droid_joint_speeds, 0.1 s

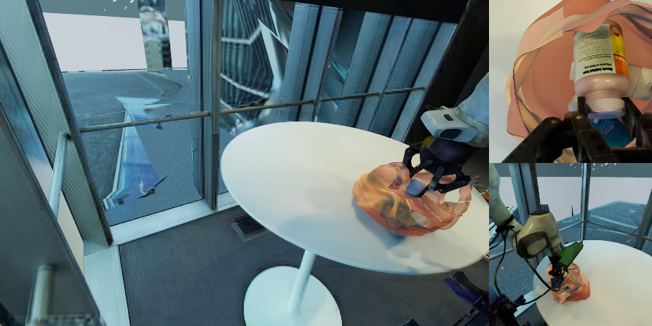R joints -3 2 -6 -156 -10 171 -103, 460 -64 111, 23 -5 -97, -95 -24 -22, 39. Camera 226 562 449, 76 -41 -51, -44 -89 6

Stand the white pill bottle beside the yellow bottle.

[-0.04, -0.23, 0.03, 0.21, 0.08, -0.55, -0.16, 1.00]
